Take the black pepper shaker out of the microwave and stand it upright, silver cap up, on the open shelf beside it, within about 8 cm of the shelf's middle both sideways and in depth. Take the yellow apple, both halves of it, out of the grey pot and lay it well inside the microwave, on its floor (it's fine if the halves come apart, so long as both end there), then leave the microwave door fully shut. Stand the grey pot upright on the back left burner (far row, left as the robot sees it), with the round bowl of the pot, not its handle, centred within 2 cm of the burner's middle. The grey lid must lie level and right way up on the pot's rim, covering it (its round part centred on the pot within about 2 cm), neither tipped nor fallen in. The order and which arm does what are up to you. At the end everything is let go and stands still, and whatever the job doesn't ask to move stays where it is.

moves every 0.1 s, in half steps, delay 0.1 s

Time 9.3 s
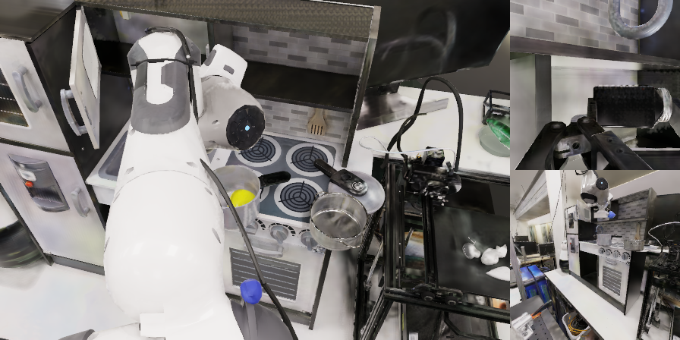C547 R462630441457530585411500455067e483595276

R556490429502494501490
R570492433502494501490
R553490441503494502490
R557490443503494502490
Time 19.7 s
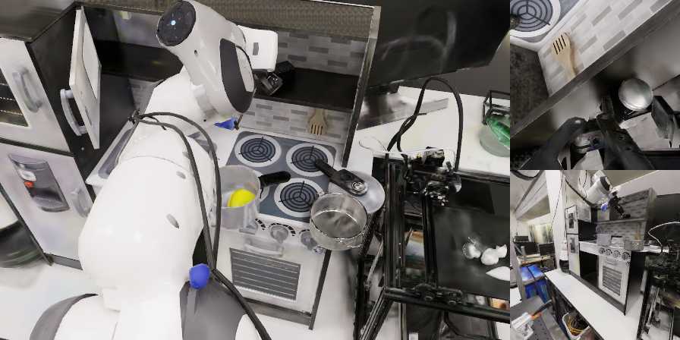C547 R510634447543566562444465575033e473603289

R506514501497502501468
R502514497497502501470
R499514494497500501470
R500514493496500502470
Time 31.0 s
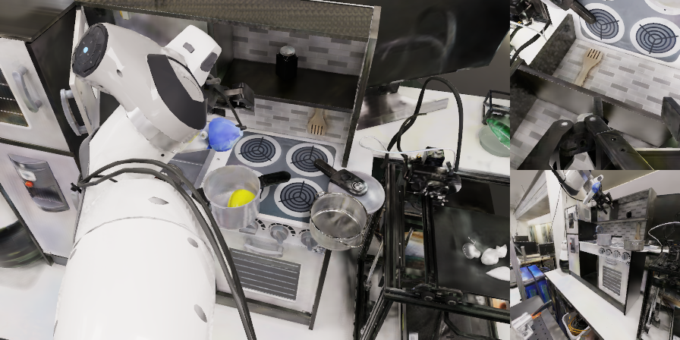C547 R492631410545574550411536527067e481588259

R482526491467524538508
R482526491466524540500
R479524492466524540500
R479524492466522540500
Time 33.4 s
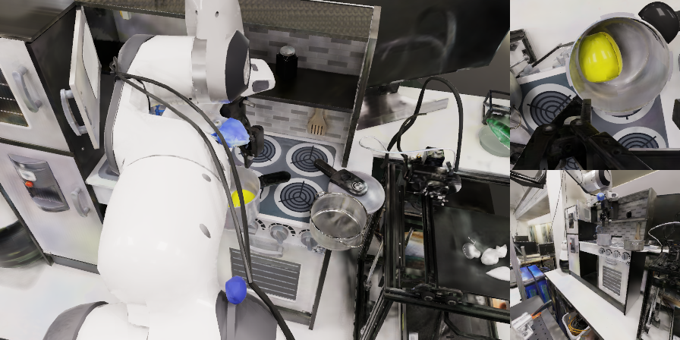C547 R489658405505600502414504551075e480600284

R485508509499496509500
R486508508499496509500
R490506508500498507500
R496504507
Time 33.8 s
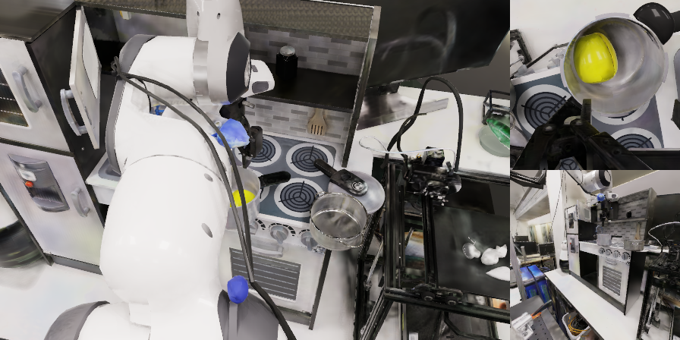C547 R488659405502600502414501550075e480600284

R497502508
R497500505
R497500505
R500498504
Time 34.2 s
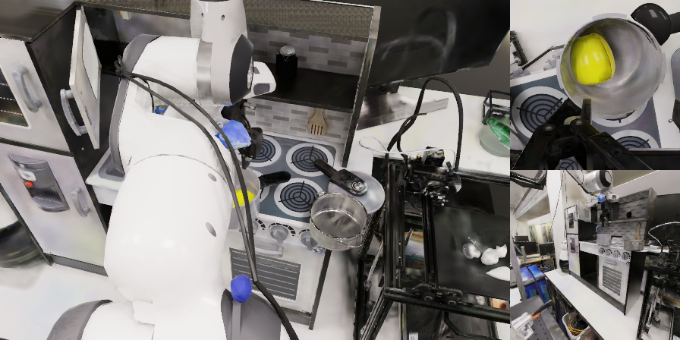C547 R487660405501600502413500550075e480600285

R501498503
R501498503
hold
hold
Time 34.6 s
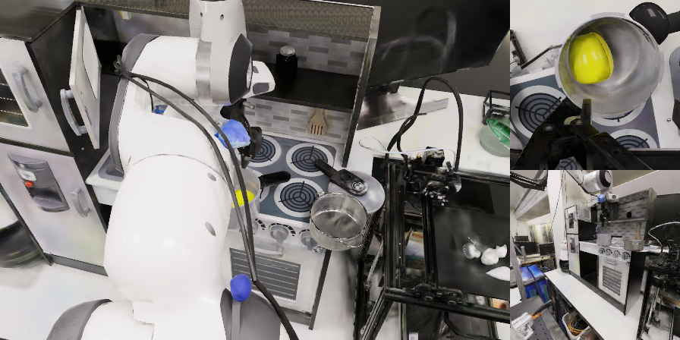C547 R487659406501600502413500550075e480600285

hold
hold
hold
R497498475505498496460
R493496451510494495460
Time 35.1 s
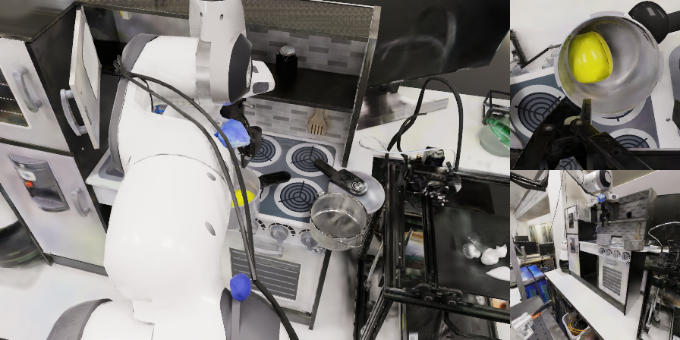C547 R487659406501600503413500550072e480599283

R488496422517490492462
R482494390520486487472
R478494366523486486482
R473498354523486486491
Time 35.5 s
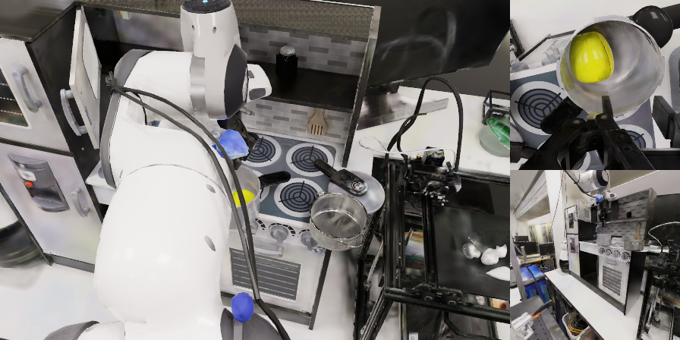C547 R486658401505599512411499546034e481594273

R478504369519488488500
R480518370521488489500
R482528373524488489500
R487532393521490489500
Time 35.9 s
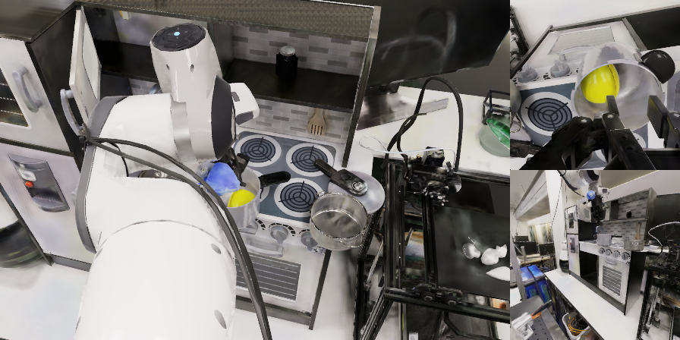C547 R483657387509597522408499540034e484587253

R487556407521490489500
R491576424520490491500
R495574440515492491500
R497586456511494493500
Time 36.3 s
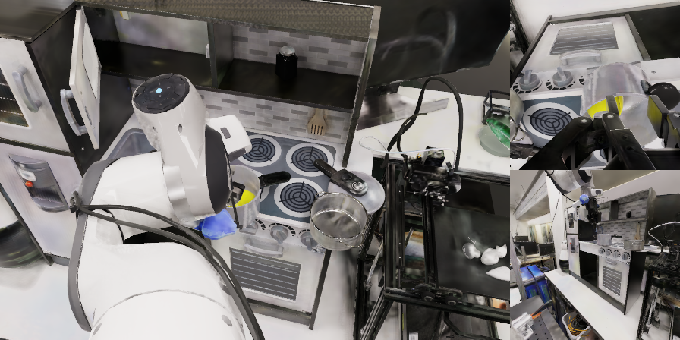C547 R482665379511594531407499536034e487586242

R501588472511494493500
R503576480509496494500
R506582490509496494500
R508586498509496494500
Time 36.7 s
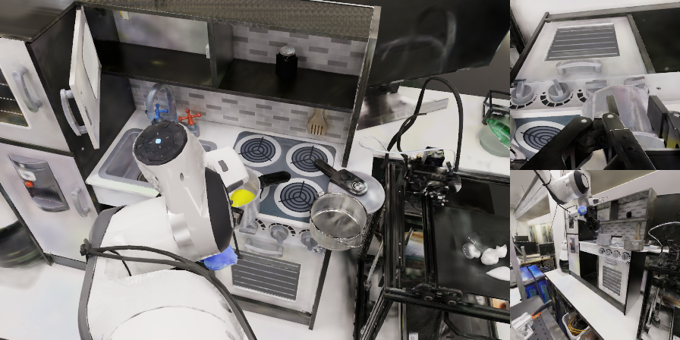C547 R482676377512593535406499533034e487586241

R507572500508496495500
R510556511505498496500
R514538523
R515520528
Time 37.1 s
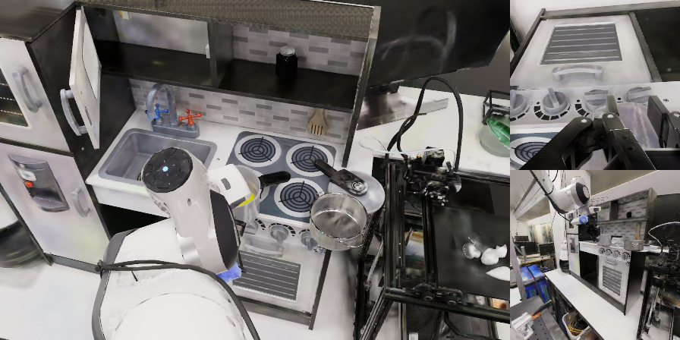C547 R483685379512592537405499532034e486586245

R516510531
R515504533
R513502532
R513504532
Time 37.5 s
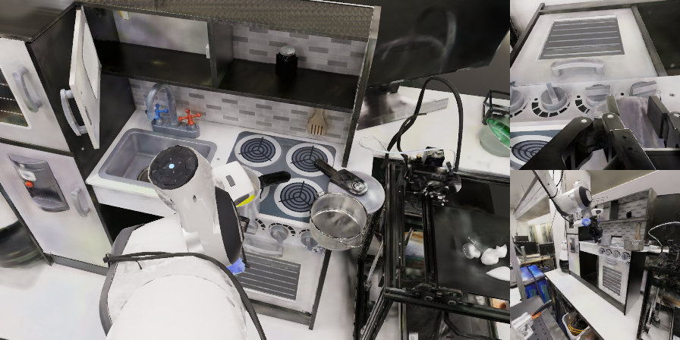C547 R485686384513592538406499534034e485586249

R511504531
R513504532
R510504532
R510504532
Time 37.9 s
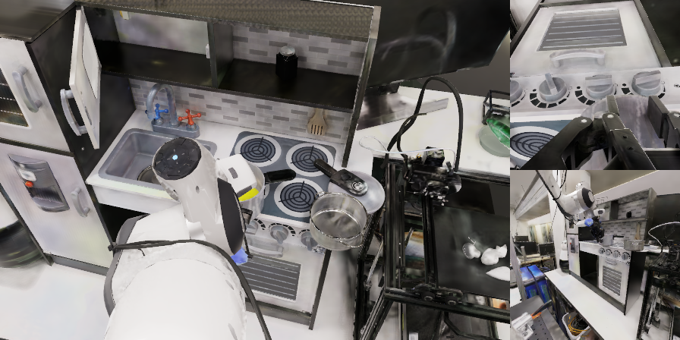C547 R486686389514591538406500534034e484587254

R510504532
R510504532
R511504531
R508504521
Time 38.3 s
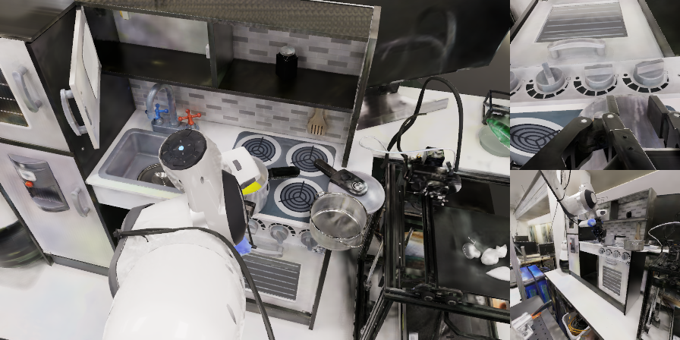C547 R488686393514591538406500534034e484588257

R504504512
R495490485
R487474461
R483442452494498501500
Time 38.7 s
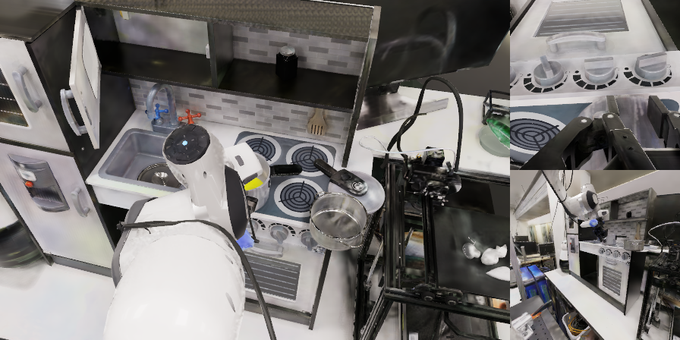C547 R488686395514591538406500533034e484588258

R480416441492498502500
R482388446483500504500
R483370459479500508500
R492382490473500509540
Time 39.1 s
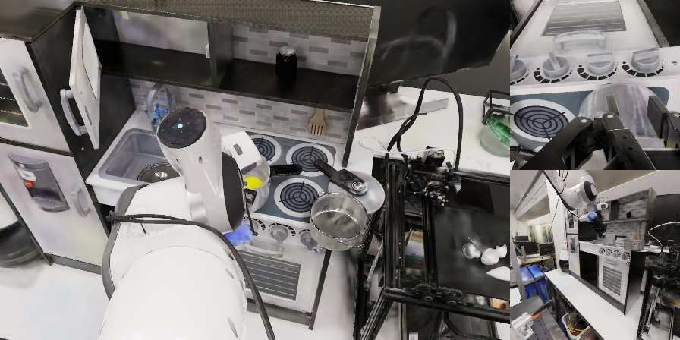C547 R488672391513593534406500535034e485587254

R499404516469502511540
R508446547468502510538
R518482573466502509529
R526508587467502508520
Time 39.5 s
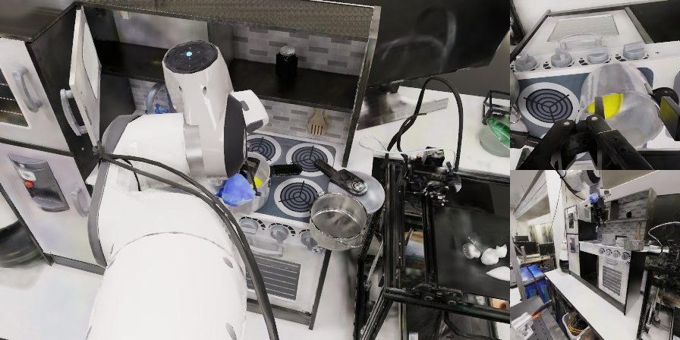C547 R488659395506598521407498536069e484589262

R525520589468502506511
R520518569476502504500
R515510559479502503500
R512502545482502503500
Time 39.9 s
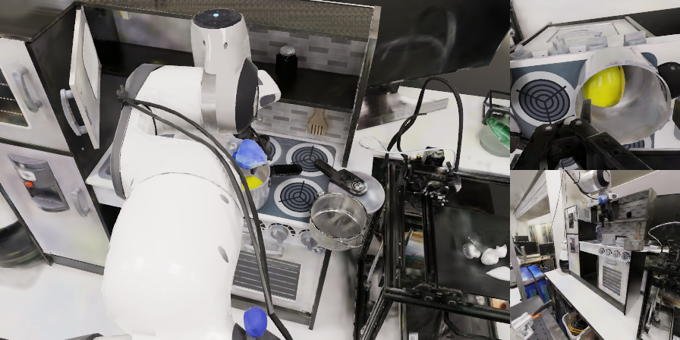C547 R491662405503599511407499537076e482595276

R511494535485502502500
R511494528487502502500
R510496522489500503500
R507496519489500503500
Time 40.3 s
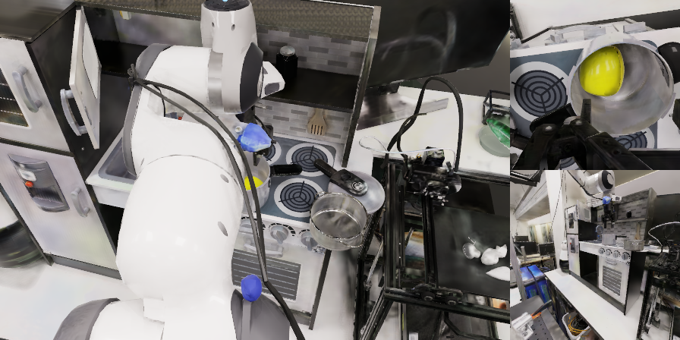C547 R493662410502600506407500538076e482601287

R507498516489500503500
R508498514489502503500
R508498514489502503500
R505498510490502501500
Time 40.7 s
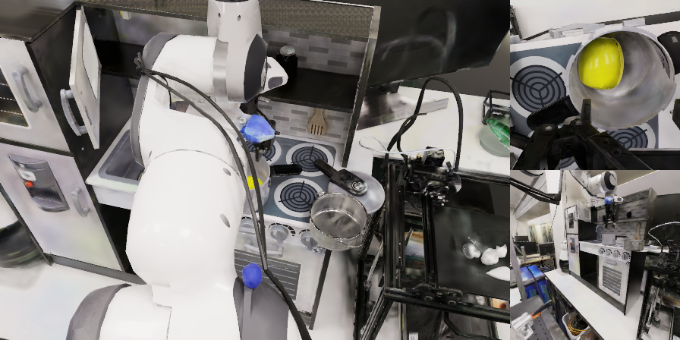C547 R494662413501600503408500538076e483605292

R503496507493500500500
R502496501
R498496496
R498494492
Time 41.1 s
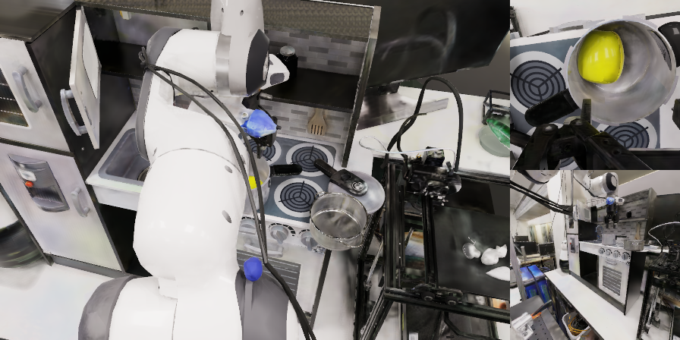C547 R494663415501600501408500538076e483609295

R499494490
R501496491
R501498494
hold
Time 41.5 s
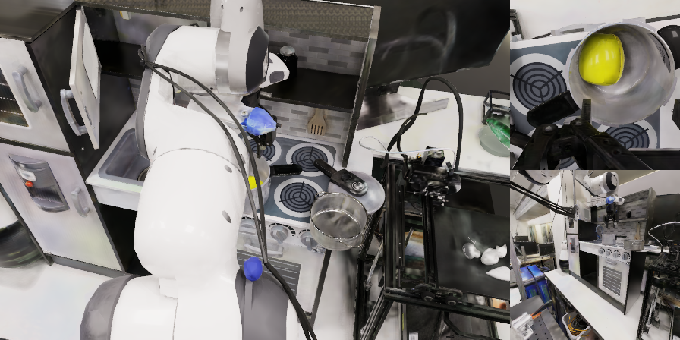C547 R494662414501600500408501538076e483609296

hold
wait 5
R499520483500510500500
R500542467500520500500
R499570460500524500500
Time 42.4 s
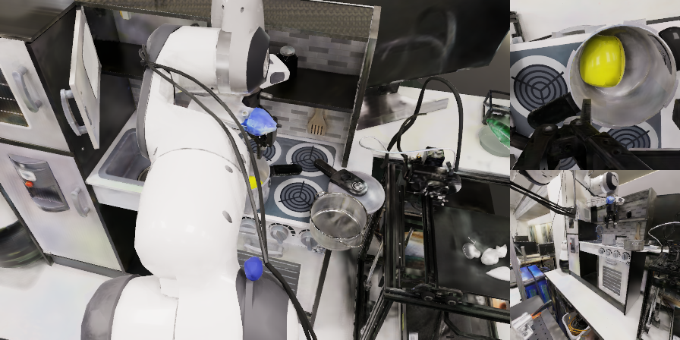C547 R494664413500600498408501540076e483608295

R498588458503524499500
R494566464503518499500
R494564468503512499500
R494564475506508499500
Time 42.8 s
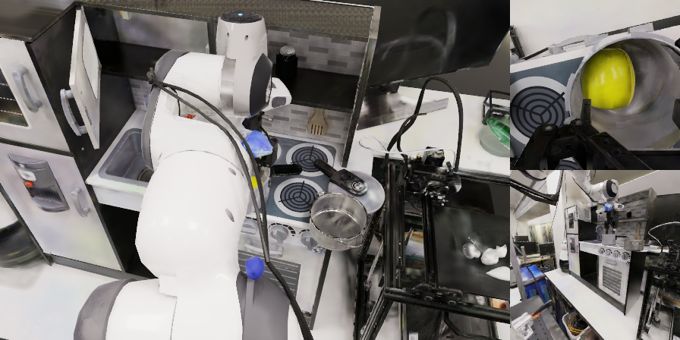C547 R495675410499600497412501547076e483606293

R494554480506506499500
R493546481506506499500
R493526481504504498500
R493510484506504499500
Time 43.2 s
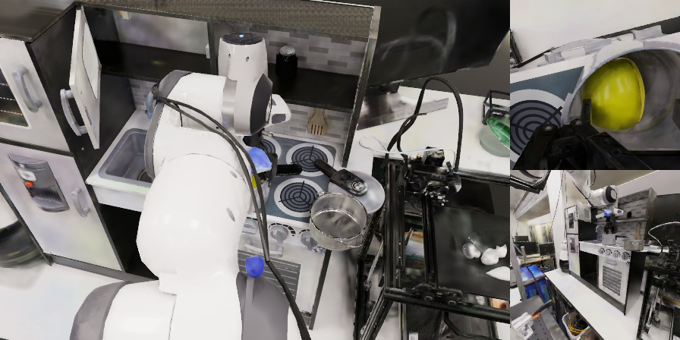C547 R495682409499600497412501548076e483605292

R492504486504504498500
R494502487504504498500
R495502490504504498489
R495500490504504498489
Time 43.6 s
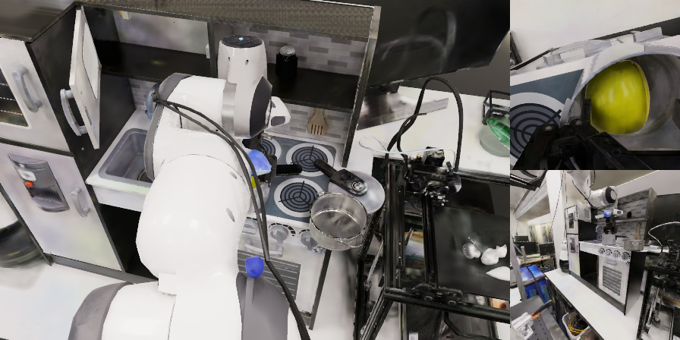C547 R495683409499600498412500548072e483605291

R493500489504504498482
R496500488501504498490
R500502488499502497486
R504502493499502497494
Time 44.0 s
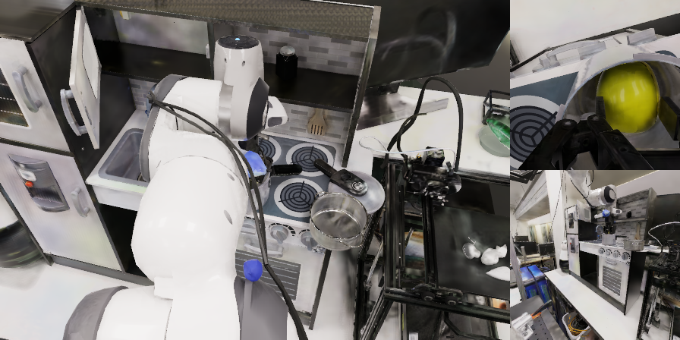C547 R493681408499600500413499549050e482603289

R507504497499500497495
R507504497
R507506497499500497526
R509508496498500496526
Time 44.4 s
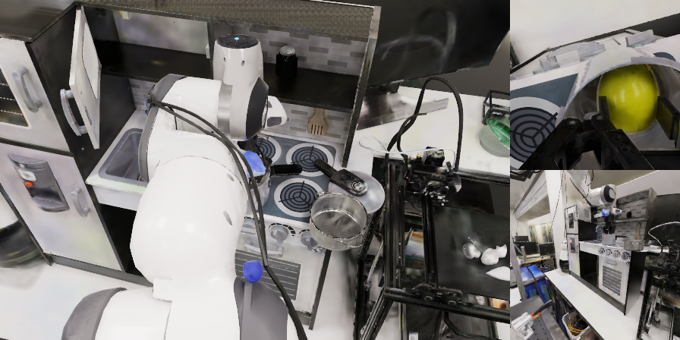C547 R493681408499600500413499550051e482603289

R509510496498500496523
R509512496498500496513
R509516496
R509520496
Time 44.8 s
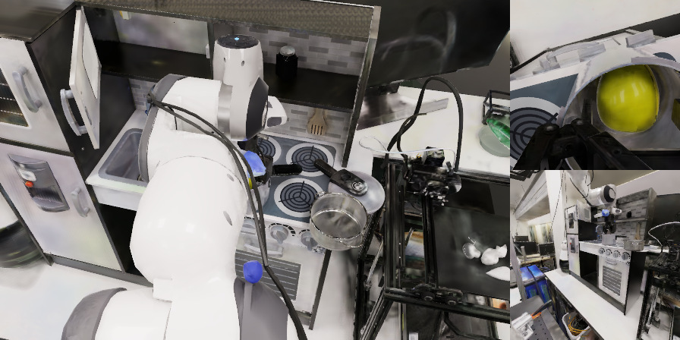C547 R493681408499600500413499550073e482603289

R509522496
R509522496
R508520498
R508516498
